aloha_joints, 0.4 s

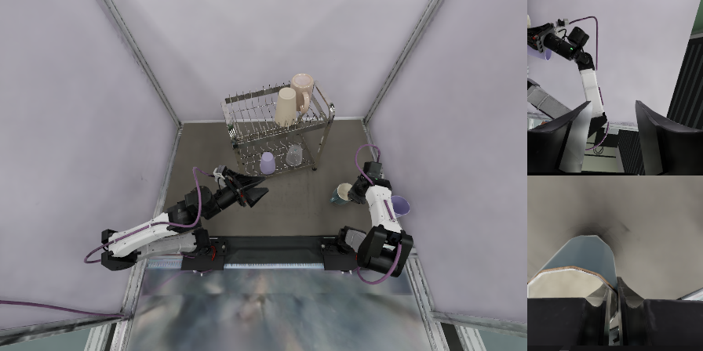R joints -17 62 40 -47 4 24, 198 -361 85, 32 -16 -93, -65 -76 -9, 7. L joints -69 38 46 -8 -16 -105, 121 35 392, 59 -80 -1, 22 15 96, 53. Camera -167 12 965, 49 3 -87, 0 -100 -3
[-1.204, 0.666, 0.808, -0.146, -0.278, -1.833, 0.57, -0.291, 1.077, 0.704, -0.821, 0.072, 0.418, 0.08]

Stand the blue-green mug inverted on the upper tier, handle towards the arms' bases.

[-1.206, 0.666, 0.808, -0.146, -0.279, -1.833, 0.57, -0.288, 1.062, 0.783, -0.944, 0.030, 0.446, 0.00]
